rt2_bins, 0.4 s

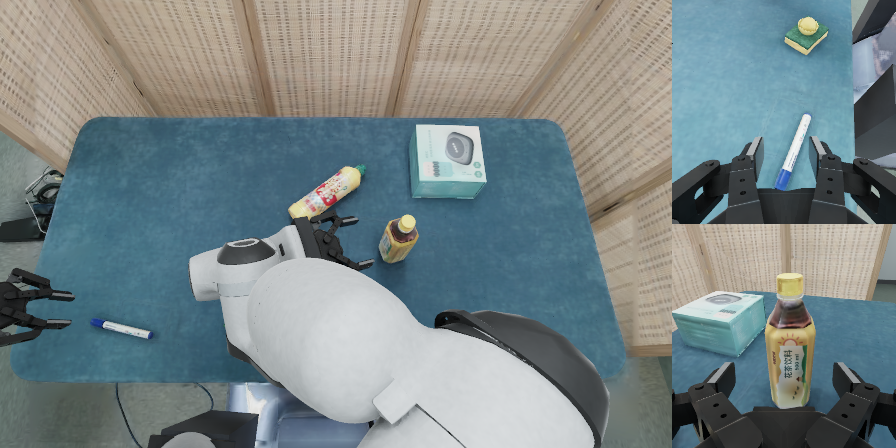R 458 -63 143, 38 -86 -34, -92 -39 -3, 85. L 280 496 147, 7 -64 -76, -96 -24 11, 40. Camera 222 -16 853, 36 1 -93, 7 -100 1

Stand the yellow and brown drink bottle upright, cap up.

0 128 128 128 127 129 127 0 128 128 128 128 128 128 136
